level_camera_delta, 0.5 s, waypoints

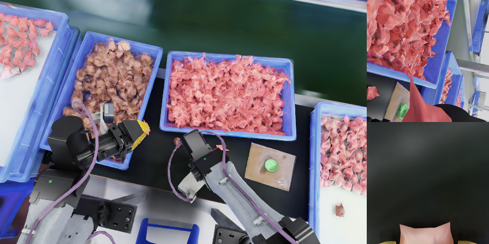R 66 760 34, 1 100 1, -77 0 64, 25. L -105 579 127, 79 40 47, 32 -91 25, 24. Camera 772, 0 97 25, 100 0 0

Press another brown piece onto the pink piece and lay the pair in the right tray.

R502472498499501500496 L500500499499501500497
